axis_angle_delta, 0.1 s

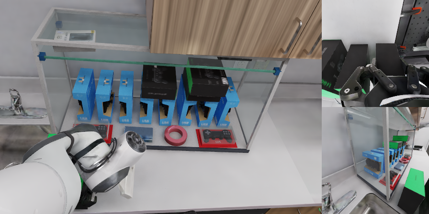R 283 -59 88, 3 50 -87, -100 7 1, 60. Camera -122 -204 923, 69 -14 -71, -10 -99 10

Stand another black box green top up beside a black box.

position: 0.2 0.0 -1.0; rotation: 0.35 -0.89 -0.29 0.3; gripper: 2.0
